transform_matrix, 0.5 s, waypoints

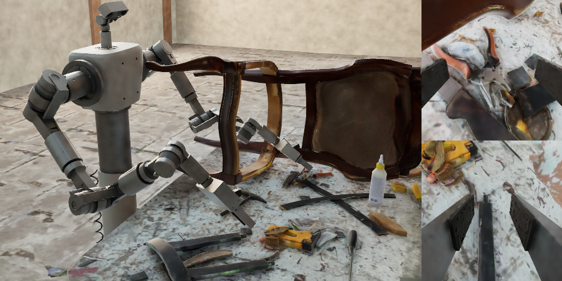R 712 -420 163, 63 23 -74, 61 -74 29, 38. L 771 312 70, 67 37 -65, 54 -83 9, 94. Camera 1027 -1615 874, -32 88 -34, 94 34 0
right matrix: 0.477 0.611 0.632 0.712 0.637 -0.736 0.231 -0.420 0.606 0.292 -0.740 0.163; gripper: 0.038
left matrix: 0.508 0.544 0.668 0.771 0.411 -0.834 0.368 0.312 0.757 0.087 -0.647 0.070; gripper: 0.094

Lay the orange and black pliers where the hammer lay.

right matrix: 0.478 0.612 0.629 0.711 0.640 -0.734 0.227 -0.420 0.601 0.294 -0.743 0.163
left matrix: 0.487 0.520 0.702 0.802 0.298 -0.854 0.426 0.320 0.821 0.002 -0.571 0.059
